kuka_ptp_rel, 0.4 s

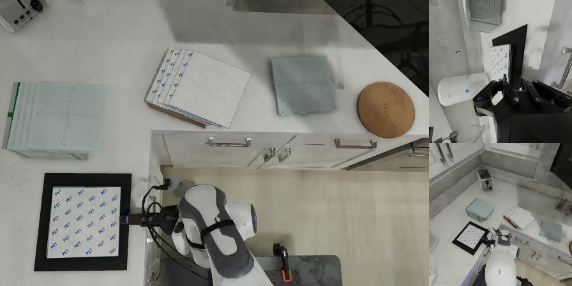R joints 9 -8 21 -157 103 125 124, 319 359 40, 3 90 -43, -2 -43 -90, 30. Camera 299 193 990, 23 -7 -97, -2 -100 6

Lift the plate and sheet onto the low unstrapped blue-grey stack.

PTP_REL {A1 1.16, A2 1.53, A3 1.65, A4 1.76, A5 2.37, A6 1.95, A7 -0.29}
